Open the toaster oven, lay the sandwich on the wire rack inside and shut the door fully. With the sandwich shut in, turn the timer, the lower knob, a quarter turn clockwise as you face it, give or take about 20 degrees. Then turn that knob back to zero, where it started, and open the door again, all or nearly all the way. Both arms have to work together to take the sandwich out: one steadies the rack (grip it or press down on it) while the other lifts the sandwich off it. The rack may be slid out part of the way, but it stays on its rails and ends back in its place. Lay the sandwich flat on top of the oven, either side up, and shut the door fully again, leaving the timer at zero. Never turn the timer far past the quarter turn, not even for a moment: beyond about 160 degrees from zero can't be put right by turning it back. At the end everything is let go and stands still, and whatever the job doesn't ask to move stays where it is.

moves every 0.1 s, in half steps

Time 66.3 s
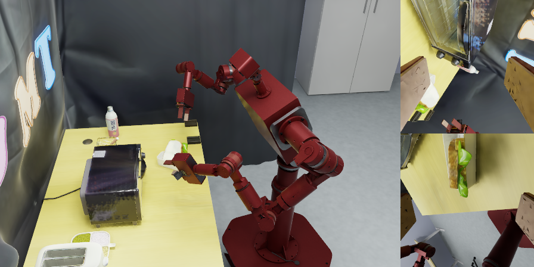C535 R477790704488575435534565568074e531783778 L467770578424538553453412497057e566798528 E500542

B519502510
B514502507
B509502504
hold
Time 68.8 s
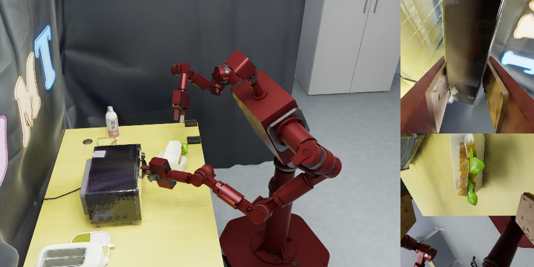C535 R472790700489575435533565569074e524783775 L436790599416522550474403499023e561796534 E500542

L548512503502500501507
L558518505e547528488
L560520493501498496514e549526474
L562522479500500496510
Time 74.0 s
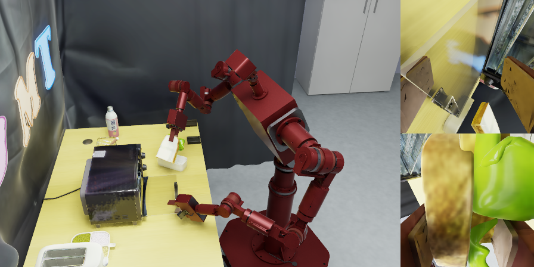C535 R464797658477572434534569564028e507798745 L469825576424541550450413495051e590806512 E500542

R476504382496508511490
R476504382496508511490
R476504382491512512490e514532390
R479506381488516515490e543536392
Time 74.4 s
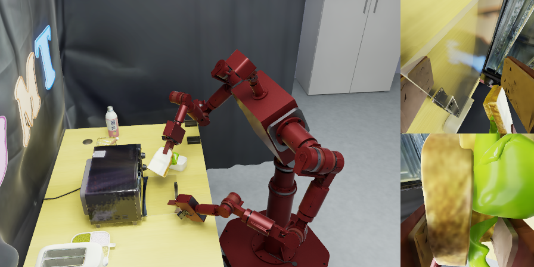C535 R458798632464565433532576557028e507805724 L469825575424541550450413495051e591806512 E500542

R492510403480526520490
R499510429473534526490
R509512450470536527490
R512510464470536527490e670520482
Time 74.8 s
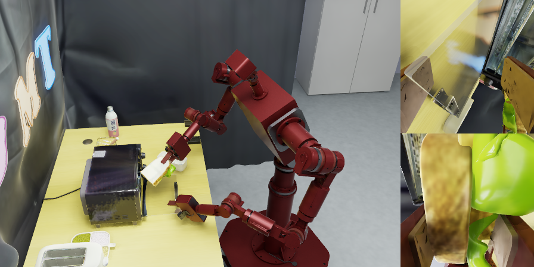C535 R457800617436541435527591532028e531811714 L469825575423541550450413494051e591806512 E500542

R505514470473536526490e670504460
R497514469472536523490
R461512474483530517490
R427514478495522509490
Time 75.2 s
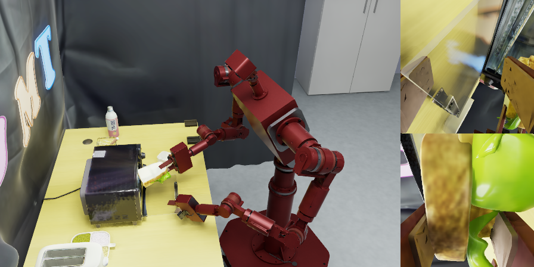C535 R452803612417521448518598511028e556810702 L469825575423541550450413495051e591806512 E500542

R415508482496520505490
R416508485499518504490e477484421
R426510487499514502490
R438514489498512499490
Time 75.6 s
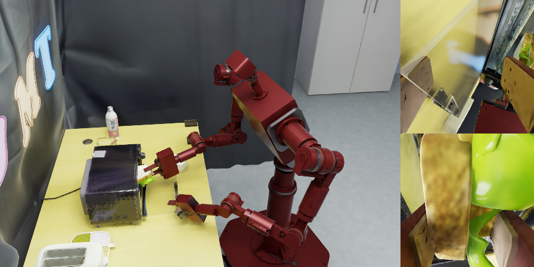C535 R434806609411519459517598508028e552807687 L469825575424541550450413495051e590806512 E500542

R466522493501506496490
R490522494502502494490
R497516497502500494514e478508513
R500508500502500494510e471512521
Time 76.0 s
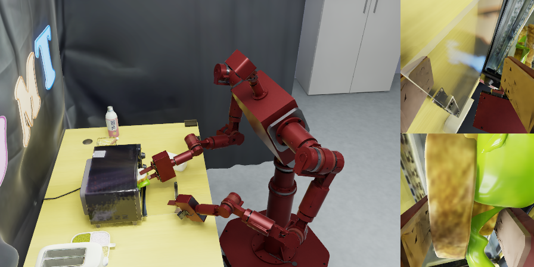C535 R431810608411523461522597508039e548807684 L469825575423541550450413495051e591806512 E500542

R499506502504500495519
R498506499504500495515
R500506500502500494520
R502504501501500496517e480506514
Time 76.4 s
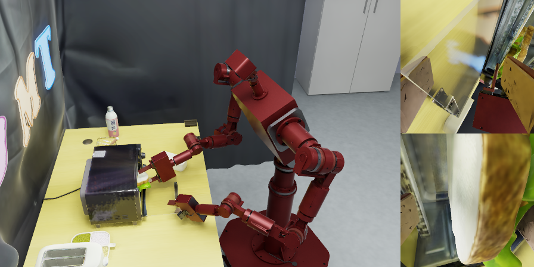C535 R431811608412528462526596510071e546808686 L469825575423541550450413495051e591806512 E500542

R517500506e493510525
R530498516
R542490514500504500492
R545480511499506502492
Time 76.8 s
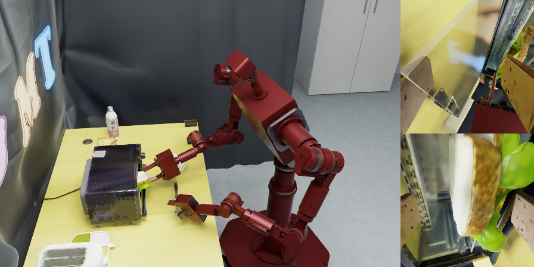C535 R438809611411527464525596510067e549808689 L469825575423541550450413495051e591806512 E500542

R537476504499508504488e536494496
R527476502498510506489e521496495
R515486501
R504498500
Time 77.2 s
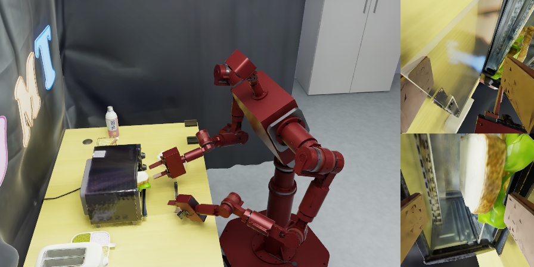C535 R443805611409524467523597508056e554807688 L469825575424541550450413495051e590806512 E500542

hold
hold
R485504499
R472508500501498498500
R467506496e449510510
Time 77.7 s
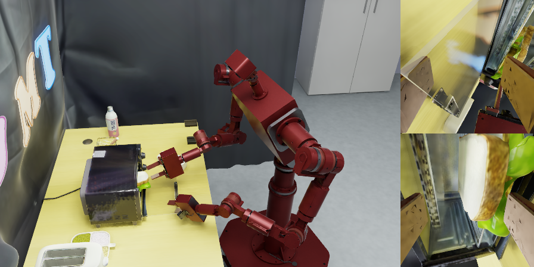C535 R439806611409525467524597508056e550808688 L469825575424541550450413495051e590806512 E500542

R465502491e445508505
R462498488
R463498486
R465500485
